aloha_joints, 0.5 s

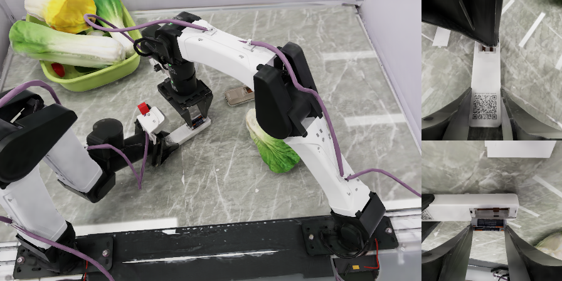R joints 44 142 130 -79 0 12, 312 15 50, 0 -1 -100, 55 -84 1, 43. L joints -32 105 13 73 23 7, 264 77 23, 55 -79 -29, -82 -57 0, 35. Camera -130 9 715, 48 -4 -87, -8 -100 0
[-0.561, 1.832, 0.221, 1.279, 0.407, 0.123, 0.41, 0.776, 2.479, 2.264, -1.372, 0.007, 0.209, 0.50]

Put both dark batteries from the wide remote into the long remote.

[-0.560, 1.819, 0.224, 1.247, 0.407, 0.123, 0.23, 0.760, 2.496, 2.264, -1.364, -0.005, 0.209, 0.42]
